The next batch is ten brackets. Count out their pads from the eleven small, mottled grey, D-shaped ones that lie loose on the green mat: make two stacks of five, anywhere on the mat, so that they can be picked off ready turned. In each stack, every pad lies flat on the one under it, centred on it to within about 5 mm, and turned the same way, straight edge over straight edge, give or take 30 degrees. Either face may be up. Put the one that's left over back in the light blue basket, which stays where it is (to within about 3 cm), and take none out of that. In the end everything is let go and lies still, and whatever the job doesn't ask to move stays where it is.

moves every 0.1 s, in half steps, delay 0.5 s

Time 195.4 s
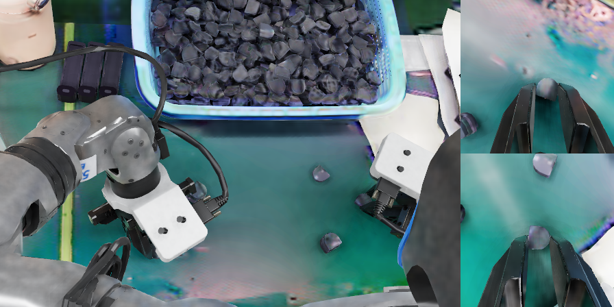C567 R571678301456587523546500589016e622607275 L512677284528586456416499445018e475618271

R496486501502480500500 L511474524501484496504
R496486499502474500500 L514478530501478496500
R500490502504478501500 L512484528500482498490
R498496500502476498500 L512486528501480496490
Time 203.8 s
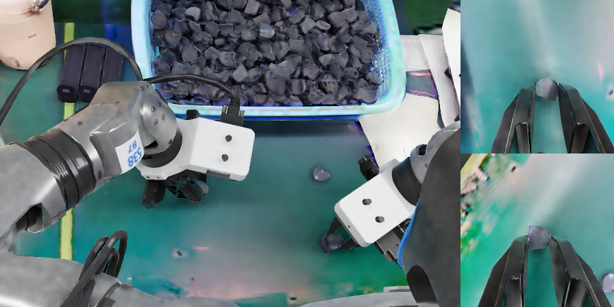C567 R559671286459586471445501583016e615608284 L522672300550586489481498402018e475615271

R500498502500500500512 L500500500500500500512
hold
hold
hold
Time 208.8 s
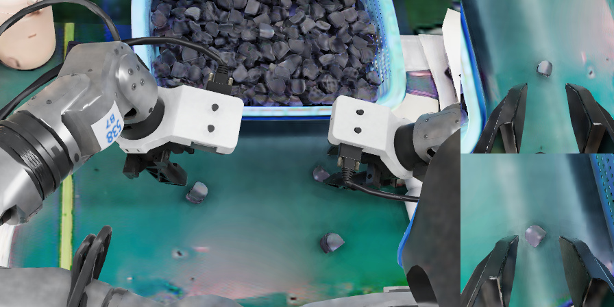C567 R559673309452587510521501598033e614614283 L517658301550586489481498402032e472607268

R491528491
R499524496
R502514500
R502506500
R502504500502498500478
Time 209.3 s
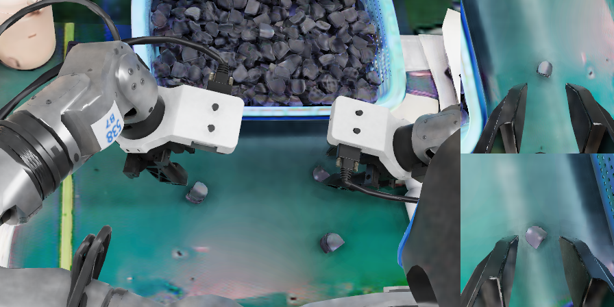C567 R557675308451587509522502598033e614615283 L517658301550586489481498402032e472607268

R500502500502498500478
R502502498500498498487
R502502498500498498494
R502502498500498498494
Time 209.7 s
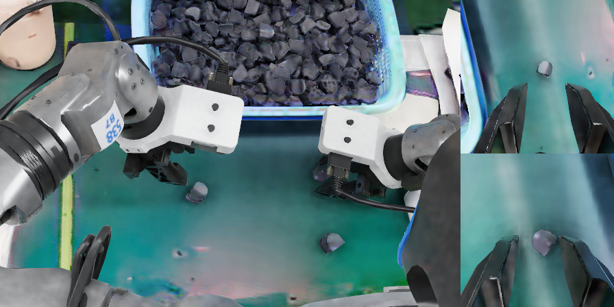C567 R557677307451587509522502597033e613617283 L517658301550586489481498402032e472607268

R502502498500500500494
R502488498500500500504
R502474498
R500448500
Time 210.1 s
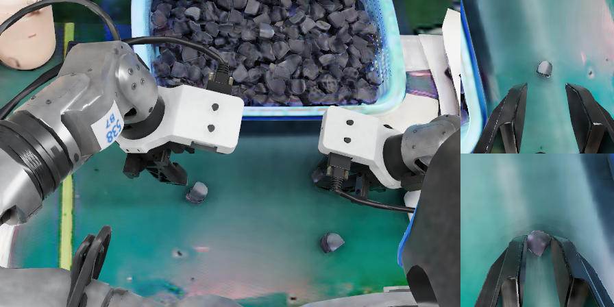C567 R557677307451587509522502598019e613617283 L517658301550586489481498402032e472607268

R493430503
R493408509
R494396513
R494410515499502506500
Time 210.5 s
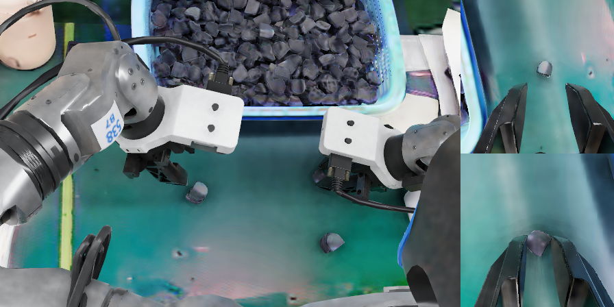C567 R558677307453588510521501598019e614615283 L517658301550586489481498402032e472607268

R494436511497502506500e502480502
R494466525497502508500e495498505
R494478546501504508500
R495490564503506508500
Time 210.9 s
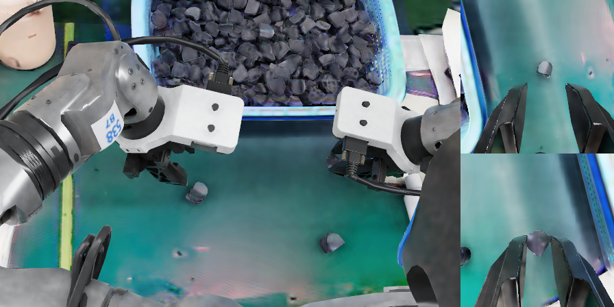C567 R558662310453587512522499598019e615609284 L517658301550586489481498402032e472607268

R494490574507506511500
R494494570505504511500
R497494564505504511500
R497492552505504511500
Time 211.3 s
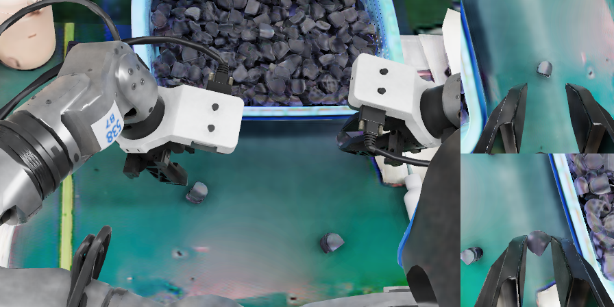C567 R557655312450586509522503597019e614606286 L517658301550586489481498402032e472607268

R498492542507506511500
R497492536507504511500
R495492534504504513500
R495490534504504513500
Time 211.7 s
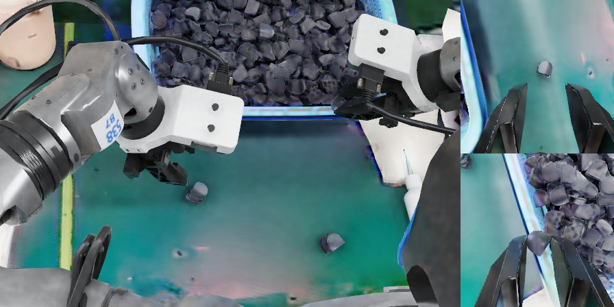C567 R556655323446583512525503597019e612607288 L517658301550586489481498402032e472607268

R495492532504506513500
R494498525505504511500
R495502521505502509500
R495504518505502507500
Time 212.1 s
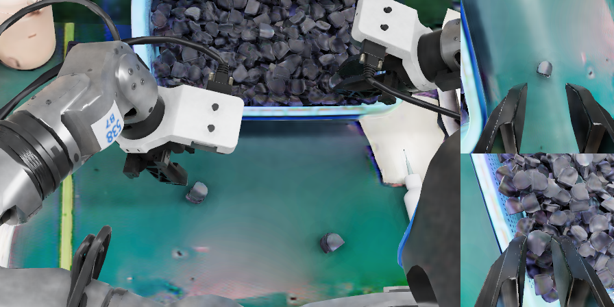C567 R556655329442580515527502596019e610608289 L517658301550586489481498402032e472607268

R496504516503502507500
R496506514503502505500
R496506514503502505500
R499504510
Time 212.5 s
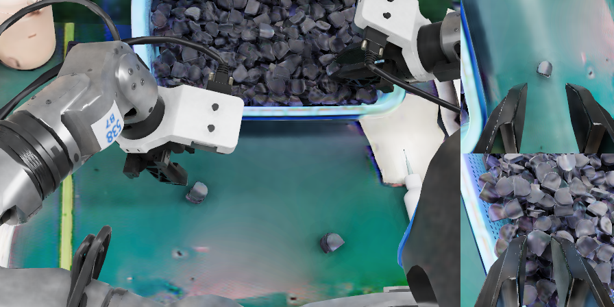C567 R556657333439577517529502596019e609610289 L517658301550586489481498402032e472607268

R497498508
R497494506
R495494503
R497494506
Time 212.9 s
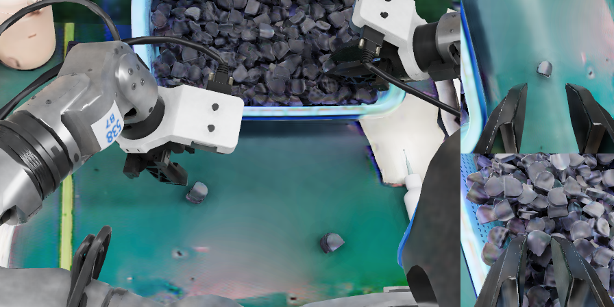C567 R556659334438576518530502595019e608611289 L517658301550586489481498402032e472607268

R497494506
R497494504
R497494504
R498494502
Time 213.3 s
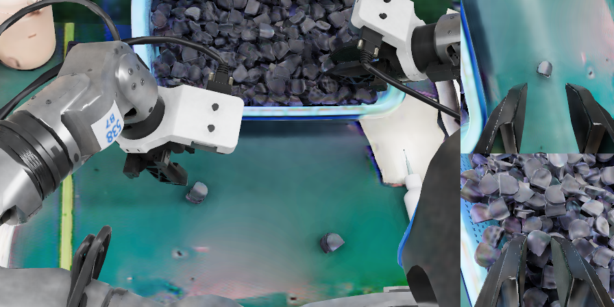C567 R556659335438576519530502595019e608612289 L517658301550586489481498402032e472607268

R498494502
R498496502
hold
hold
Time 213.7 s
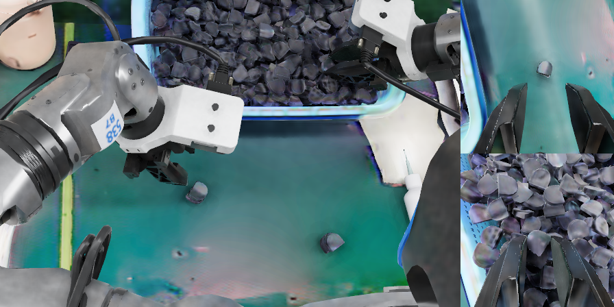C567 R556659335437576519530502595019e608612290 L517658301550586489481498402032e472607268

hold
hold
R500500500500500500516
R500500500500500500516
R500500500500500500512
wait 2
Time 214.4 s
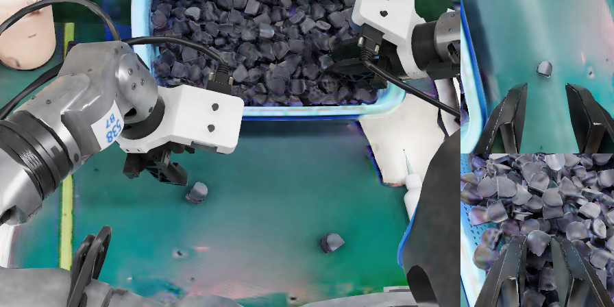C567 R556659335437575519530501595019e608612290 L517658301550586489481498402032e472607268

hold
hold
R500486500
R500472500
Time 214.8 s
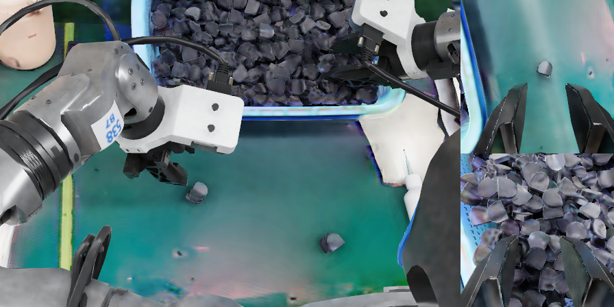C567 R556659335437575519530501595034e608612290 L517658301550586489481498402032e472607268

R513456496
R523448491
R530444488
R526442486
R518464490
R507484493
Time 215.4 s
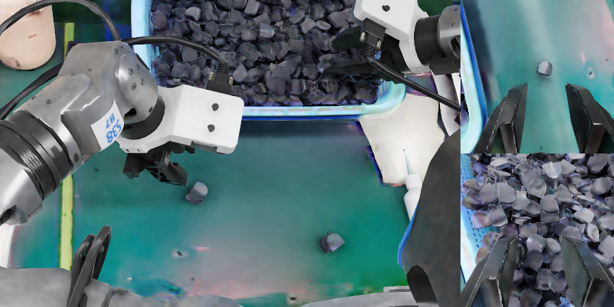C567 R556654336437575520530500595034e609609289 L517658301550586489481498402032e472607268

R501500496
hold
hold
hold
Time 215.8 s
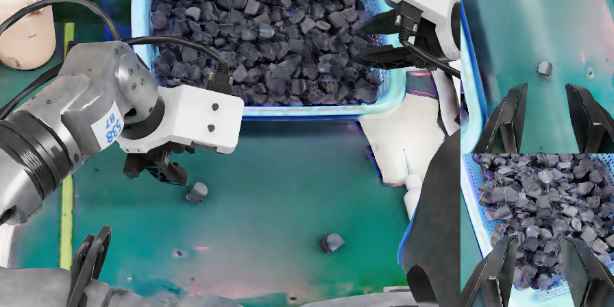C567 R561645335438575520530499595034e612605288 L517658301550586489481498402032e472607268

hold
hold
hold
hold
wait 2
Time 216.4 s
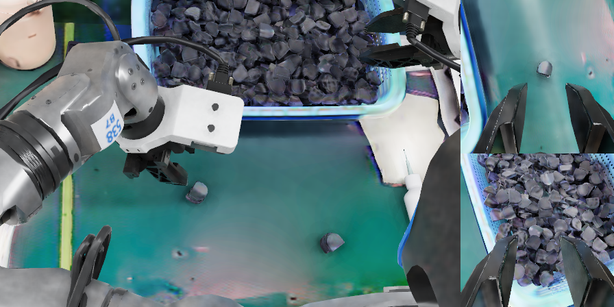C567 R561645334437575519530501595034e613604287 L517658301550586489481498402032e472607268

hold
hold
hold
hold
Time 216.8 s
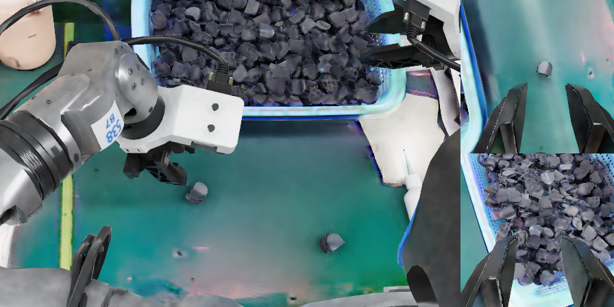C567 R561645334437575519530501595034e613604287 L517658301550586489481498402032e472607268

done
